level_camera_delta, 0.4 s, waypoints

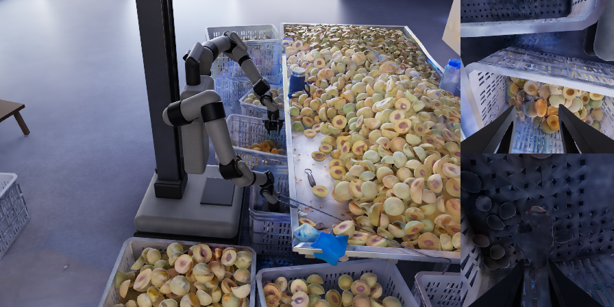R 207 1341 1394, 8 100 -1, 98 -8 -21, 22. L 215 1036 1694, 10 100 -1, -99 10 11, 41. Base. Camera 1461, 0 56 83, 100 0 0

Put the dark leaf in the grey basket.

R500535500499500499497 L501500500500500500502 B500500500
